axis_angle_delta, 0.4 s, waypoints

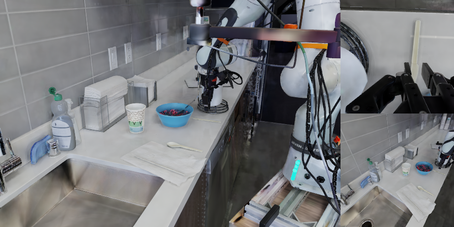R 511 -170 64, 1 -2 -100, -35 94 -2, 24. Camera -224 912 555, 62 -69 -37, -75 -67 -1

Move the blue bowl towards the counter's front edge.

position: 1.8 12.3 7.4; rotation: -0.79 -0.40 0.47 14.7; gripper: 2.4
